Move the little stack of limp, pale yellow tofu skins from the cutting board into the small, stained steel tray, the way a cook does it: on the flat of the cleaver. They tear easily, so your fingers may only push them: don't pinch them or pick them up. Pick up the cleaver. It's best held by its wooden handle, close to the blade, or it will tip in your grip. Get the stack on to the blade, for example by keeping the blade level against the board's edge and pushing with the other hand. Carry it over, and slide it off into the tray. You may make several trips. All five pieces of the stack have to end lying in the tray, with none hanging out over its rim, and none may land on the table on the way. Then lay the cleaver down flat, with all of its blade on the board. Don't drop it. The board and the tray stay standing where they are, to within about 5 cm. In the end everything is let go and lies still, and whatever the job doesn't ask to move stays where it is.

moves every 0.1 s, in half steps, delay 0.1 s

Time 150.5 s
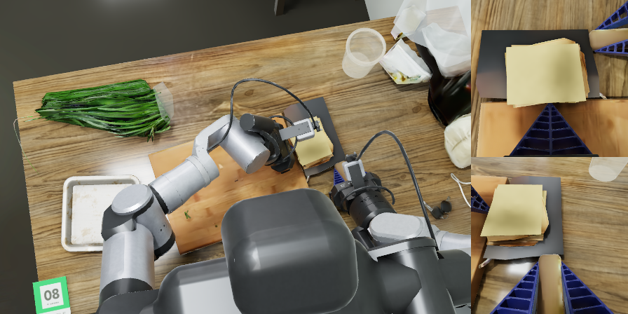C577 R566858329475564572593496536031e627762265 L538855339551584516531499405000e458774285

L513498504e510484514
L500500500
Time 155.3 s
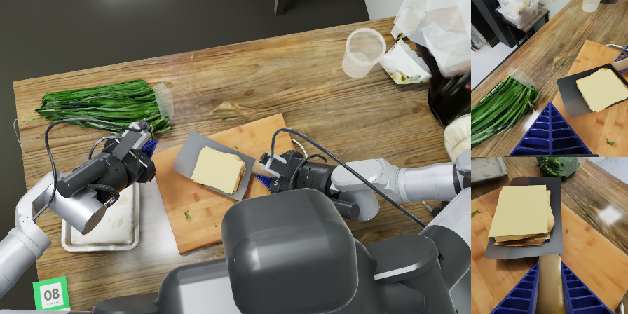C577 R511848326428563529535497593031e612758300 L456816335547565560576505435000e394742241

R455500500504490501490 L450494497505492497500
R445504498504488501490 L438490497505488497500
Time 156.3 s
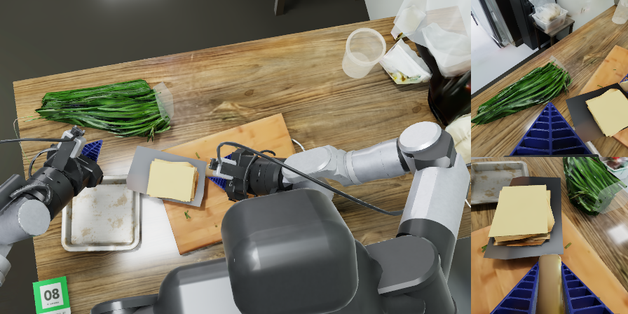C577 R484848324423561519518492598031e589761312 L427811334540557572586504450000e392736227

R429498497504488501490 L419488498507484495500
R455500502504492501490 L445490500505490497500
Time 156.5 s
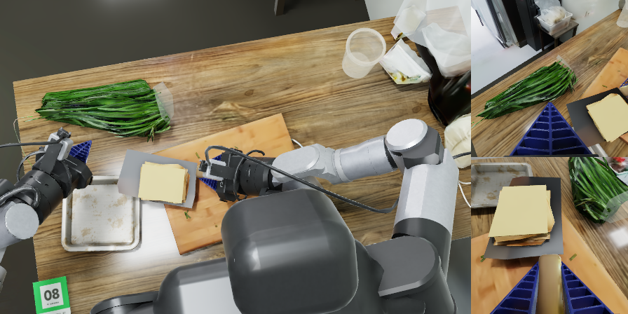C577 R477848323422561517514490599031e583761313 L420809334537555575588503453000e394741222

R459502505504494501490 L447490501505490497500
R443504498504492501490 L437488499505488497500e521548475
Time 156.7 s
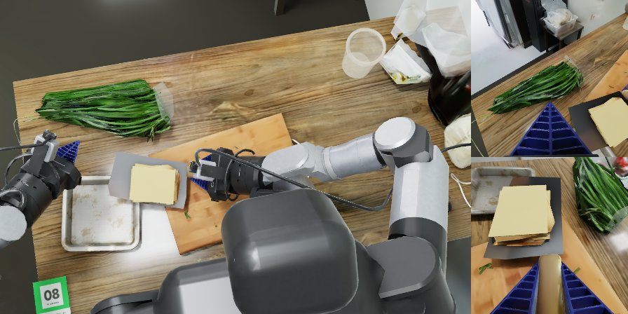C577 R472848323422560516511489599031e578761314 L415808333536553577590503456000e395744219

R430498495504490501490 L423488496505486495500e525554476
R457500502504494499490 L447488501505490497500
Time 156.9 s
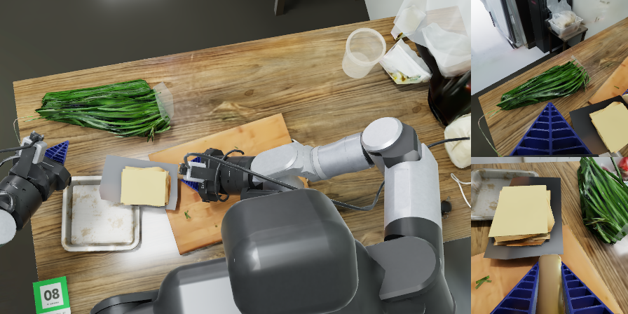C577 R466848322421560514508488599031e573762315 L408807333533552579592502460000e397748217

R457500504506494499490 L445490500505488497500
R445504500506492499490 L438488497505488495500e519542495
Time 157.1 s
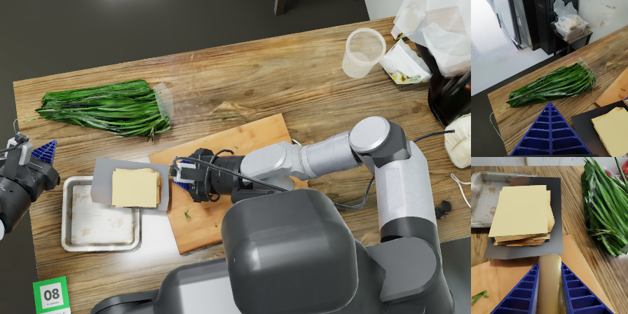C577 R461848323421560513505486599031e567761315 L403806333531550581593501463000e399752216

R436500497506492501490 L430488495505486495500e523548498
R457500504506496501490 L449486503505490497500
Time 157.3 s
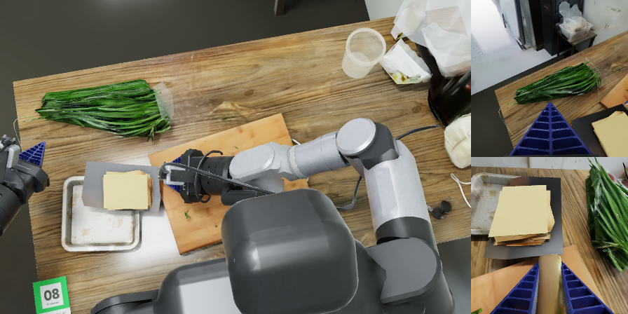C577 R454848322420560511502483599031e561762315 L396805332528549583595500467000e400755215

R465502504508498499490 L475494504
R465504502508500499490 L494498501e513526504
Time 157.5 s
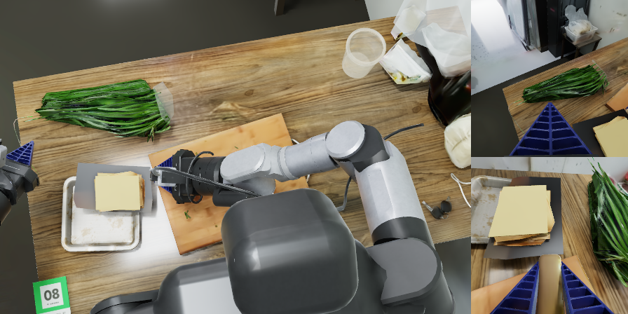C577 R450849322420559512501481598031e557762314 L392804332526548584595500470000e402758215

R466502498508500499490 Le518532503
R475502504508500499490 L499494504
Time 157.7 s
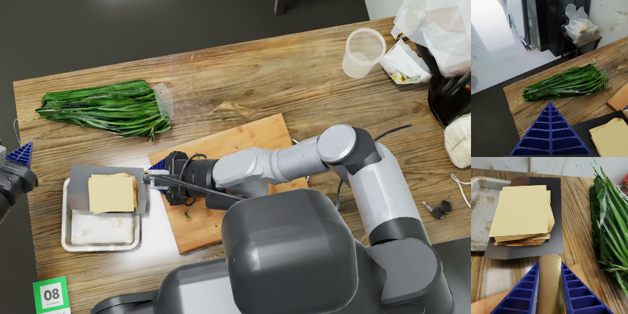C577 R446849321420559513500479598031e553763312 L391805332526548584595500470000e403760216

R481502505508500499490e488516486 L499496504
R485502503e494516487
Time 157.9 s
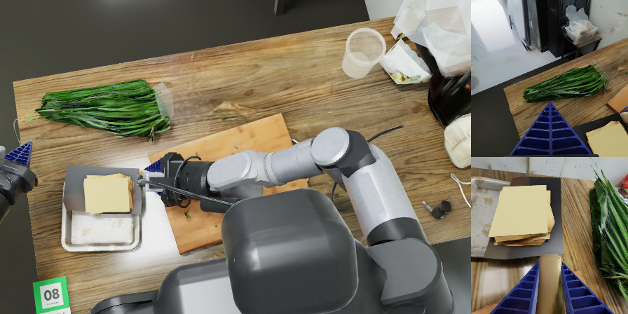C577 R444849321420559515500475597031e551764311 L391804332526547584595500470000e403761216

R486500501502502500490 Le513524504
R486500501 Le515528505
